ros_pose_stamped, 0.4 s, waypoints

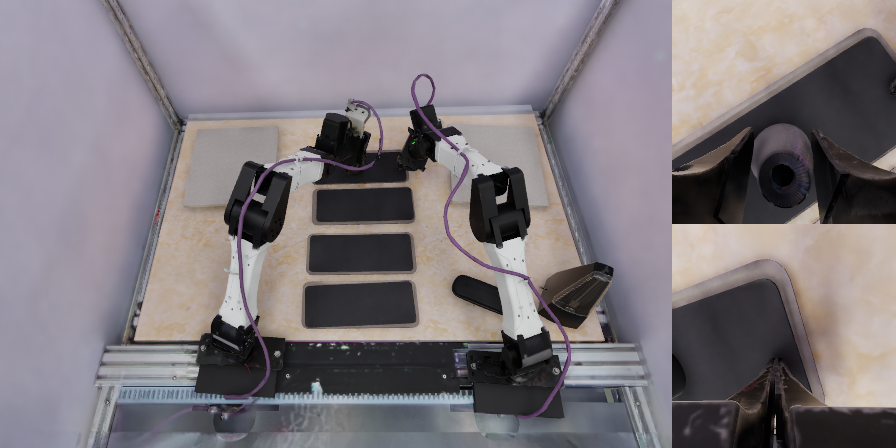R 553 -65 21, 52 22 -83, -23 -89 -38, 0. L 558 65 67, 74 -41 -53, -47 -88 3, 42. Camera -190 39 984, 48 7 -87, 7 -100 -4
right_pose: {position: {x: 0.5534, y: -0.0653, z: 0.0208}, orientation: {x: -0.942, y: 0.163, z: -0.246, w: 0.161}}
right_gripper: {position: 0.0000}
left_pose: {position: {x: 0.5575, y: 0.0652, z: 0.0674}, orientation: {x: 0.851, y: -0.207, z: 0.465, w: 0.131}}
left_gripper: {position: 0.0416}

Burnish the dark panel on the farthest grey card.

right_pose: {position: {x: 0.5382, y: -0.0748, z: -0.0031}, orientation: {x: -0.950, y: 0.163, z: -0.224, w: 0.142}}
left_pose: {position: {x: 0.5425, y: 0.1147, z: 0.0407}, orientation: {x: 0.879, y: -0.201, z: 0.421, w: 0.099}}
left_gripper: {position: 0.0254}
